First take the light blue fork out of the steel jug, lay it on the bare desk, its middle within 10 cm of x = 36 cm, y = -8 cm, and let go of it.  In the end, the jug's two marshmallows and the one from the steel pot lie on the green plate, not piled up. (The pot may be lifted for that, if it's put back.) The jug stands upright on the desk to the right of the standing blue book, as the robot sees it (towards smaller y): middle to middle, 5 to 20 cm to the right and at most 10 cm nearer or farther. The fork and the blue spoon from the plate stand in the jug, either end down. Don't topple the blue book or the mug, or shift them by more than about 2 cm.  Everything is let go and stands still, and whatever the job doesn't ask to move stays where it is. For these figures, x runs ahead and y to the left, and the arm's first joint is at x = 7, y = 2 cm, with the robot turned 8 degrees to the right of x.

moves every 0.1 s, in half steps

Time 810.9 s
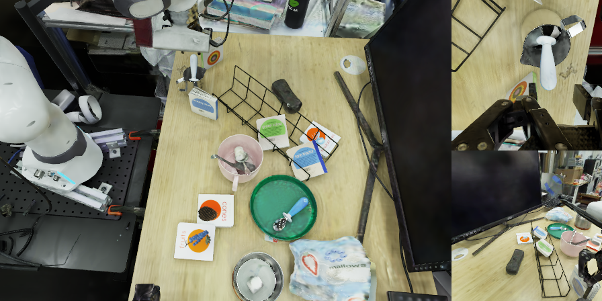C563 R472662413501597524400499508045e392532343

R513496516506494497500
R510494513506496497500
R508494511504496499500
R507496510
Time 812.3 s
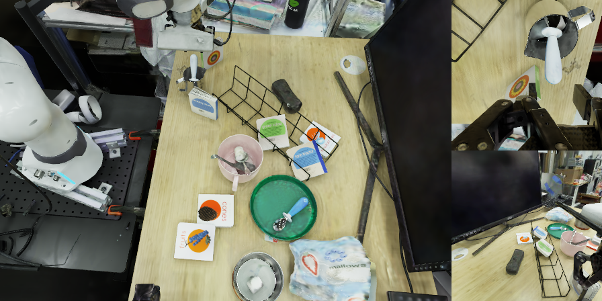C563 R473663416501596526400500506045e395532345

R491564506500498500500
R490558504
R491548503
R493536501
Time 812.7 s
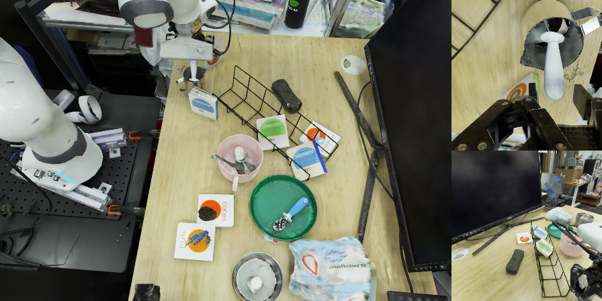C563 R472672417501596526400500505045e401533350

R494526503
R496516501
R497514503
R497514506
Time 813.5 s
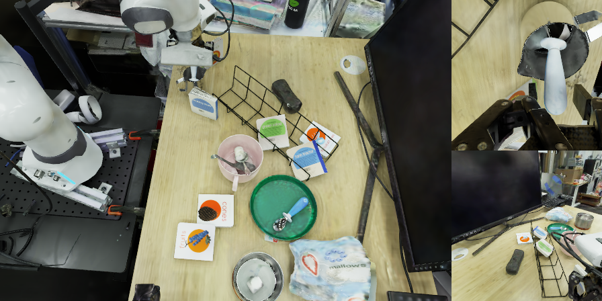C563 R472677417501597526400500505045e405534353

R499502504
R499500504
R499498504
R499498504
R497498503500498500460
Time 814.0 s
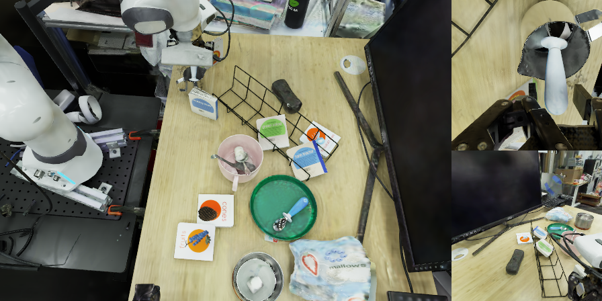C563 R472677418501597526400500505043e405534354

R497498503500498500460
R499500501500498500460
R501500499500500500470
R500500497500500500476
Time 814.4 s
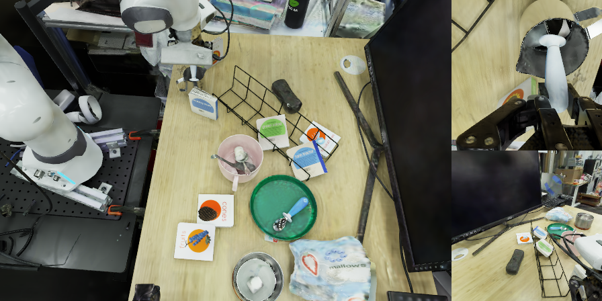C563 R472677418501597526400500504024e405534354

R501500496500500500477
R501500496500500500477
hold
hold
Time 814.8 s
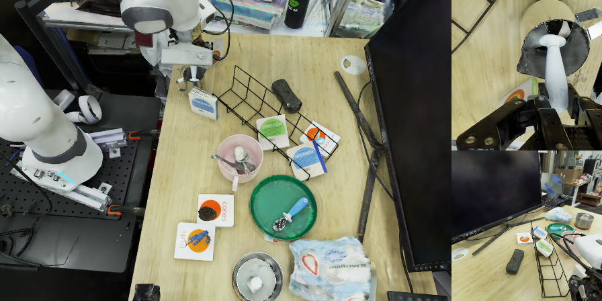C563 R472677418501596526400500504024e405534354

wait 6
R499490501
R499478504
R498446510
R498414516
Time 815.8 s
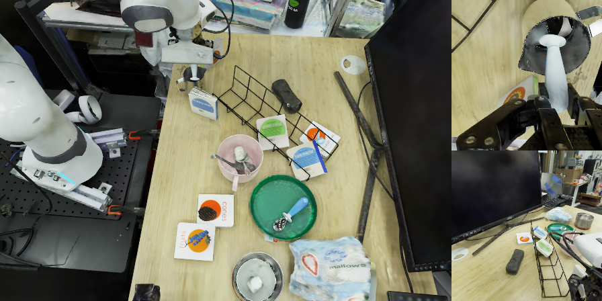C563 R472675419501596527400500503024e404534352

R497370514
R494340508
R489344477490504501490
R482358447482506501490
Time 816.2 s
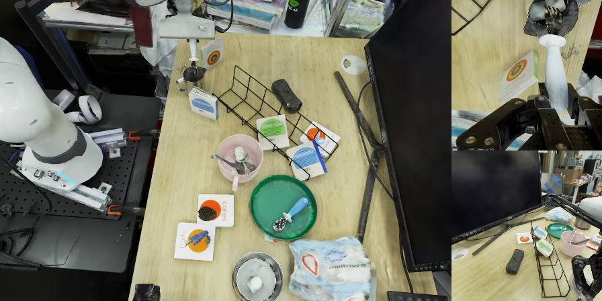C563 R473656421500596527400500502024e393532344

R476408395469508502490
R472450360458510502490
R471488327449510502490
R469512310445512504490
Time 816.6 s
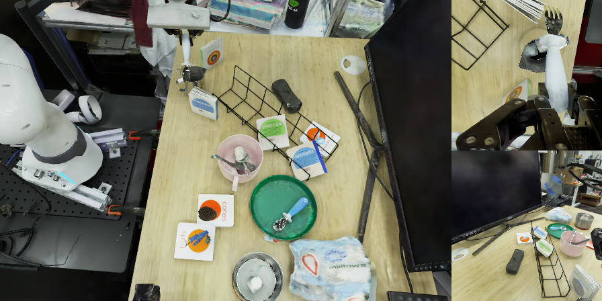C563 R470648403498600509400498503024e381532338

R466528304445512501490
R467536306446512499490
R467550311448510498490
R467562317451510498490
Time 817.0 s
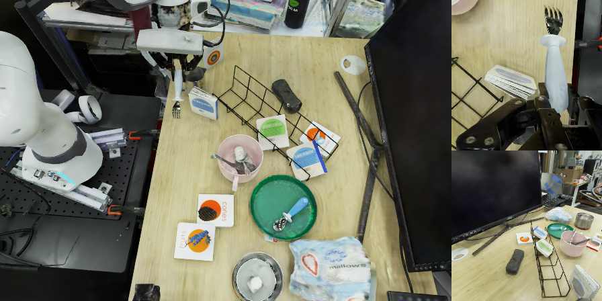C563 R466655376495599484400496506024e376533337

R470574323453510498490
R471580327456508498490
R478586334458508497490
R481592340459506495490
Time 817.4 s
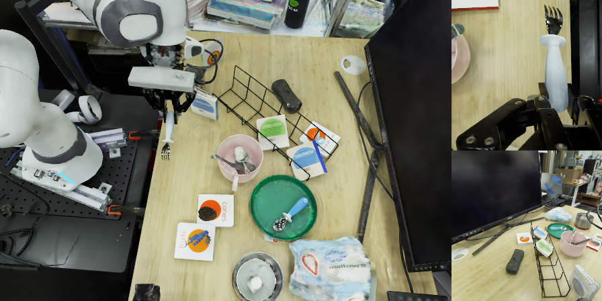C563 R461667350493593463400496509024e378532341

R484600348462506495490
R485606358463506497490
R487614390472506497490
R493622421479506498490
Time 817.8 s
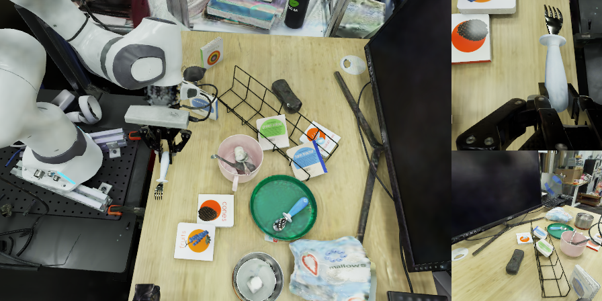C563 R457682329493584447401498511024e393532344

R499616459487504498490
R507606485494504497490
R516578499
R520554503
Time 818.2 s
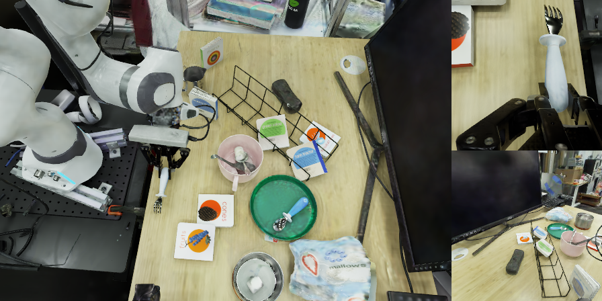C563 R455696325491582444401497512024e414535343

R520530500500502494490
R520514497499502493490
R518504496499502493490
R517500495497502491490
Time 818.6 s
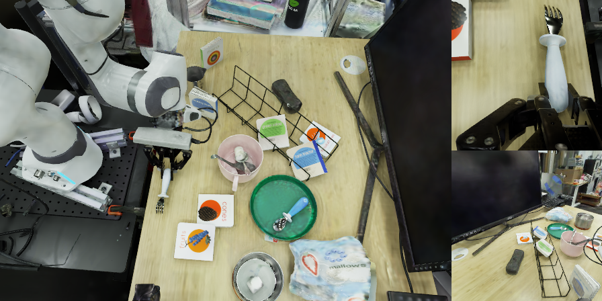C563 R456698326490583444401496512024e419537342

R514500495497500491490
R513500493497500491490
R510500493499500493522
R507502496499502496522
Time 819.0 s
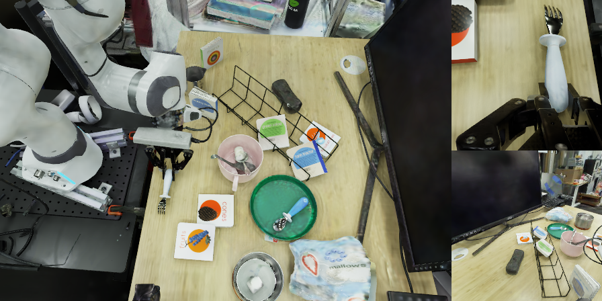C563 R457698325492582443401499512029e419537342

R504502499500502497522
R503502500501500499512
hold
hold
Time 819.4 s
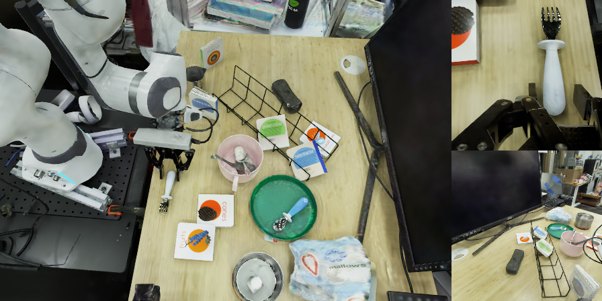C563 R458698325493582444401500513045e419537342

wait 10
R499488504
R498478510
R503452523501500501500
R508428537504502501500
R523406561518504502500
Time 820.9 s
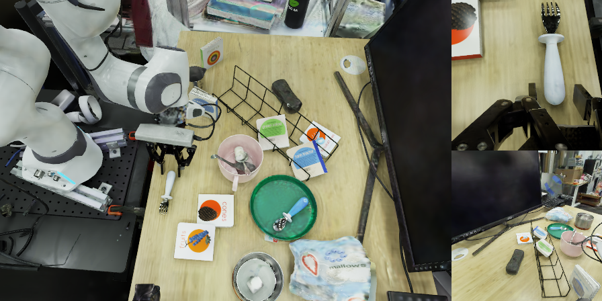C563 R459695329491584447401499515045e415536343

R536392574528506500500
R554394593547512502500
R568402607562516504500
R582416621575518505500
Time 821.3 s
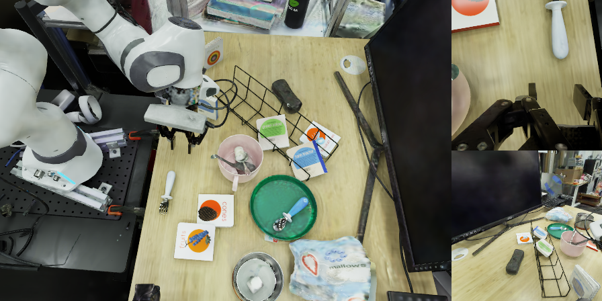C563 R469682343487595471403494523045e400532344

R589426628583520505500
R590436636586520508500
R587440641588520510500
R563452645578526502500
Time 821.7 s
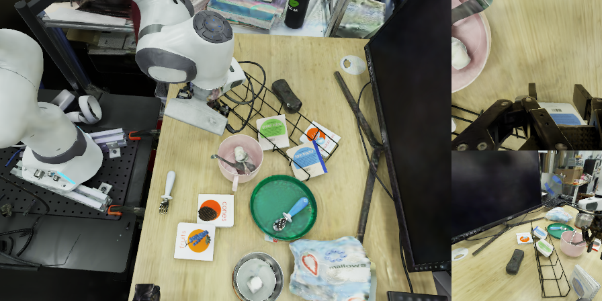C563 R482672361487598514407483531045e399532342

R539464646568534495500
R487484644547548485500
R446494639527560476500
R399504629509572469500
